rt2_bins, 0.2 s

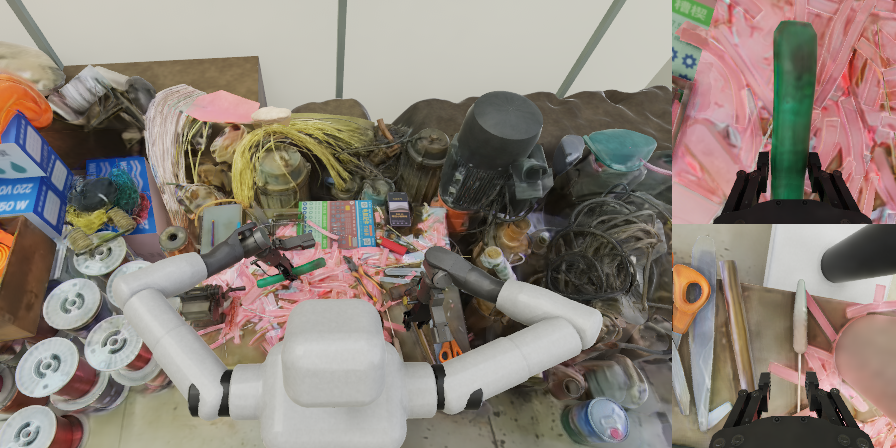R 222 -250 122, -29 11 -95, -18 97 17, 32. L 426 119 74, 8 -35 -94, -94 -33 5, 35. Camera -123 18 1292, 52 -3 -86, -3 -100 2

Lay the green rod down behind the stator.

0 128 128 128 128 128 128 139 119 116 127 131 129 157 255
